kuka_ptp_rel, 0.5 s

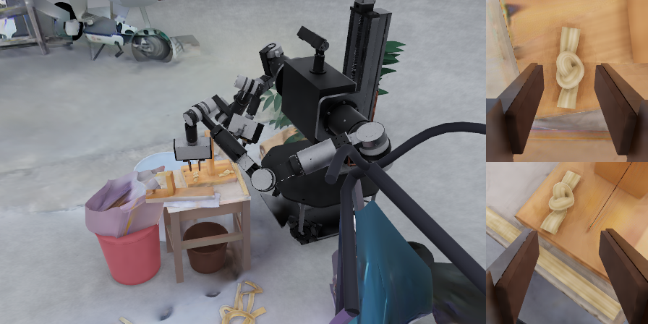R joints 163 -112 -132 -94 30 122 41, 390 49 536, 50 29 -82, 51 -86 0, 35. L joints -155 -103 137 -69 -56 107 41, 567 69 525, -8 -30 -95, -97 26 0, 29. Camera 868 1477 1529, -28 -78 -56, -94 34 0

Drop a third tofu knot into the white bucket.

R: PTP_REL {A1 -2.89, A2 -1.71, A3 0.56, A4 4.57, A5 -6.54, A6 -3.44, A7 -3.39}
R: GRIP(34.8)
L: GRIP(30.4)
